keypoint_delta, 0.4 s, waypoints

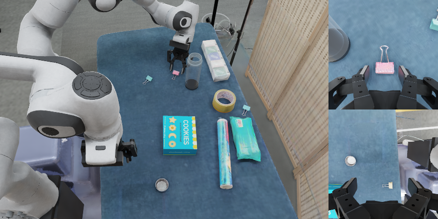R -150 697 317, -5 100 -1, -100 -5 -6, 85. L 68 978 949, -18 89 -43, -92 0 38, 50. Camera 999, 0 82 58, 100 0 0

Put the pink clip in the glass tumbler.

L497497497505501500497501504
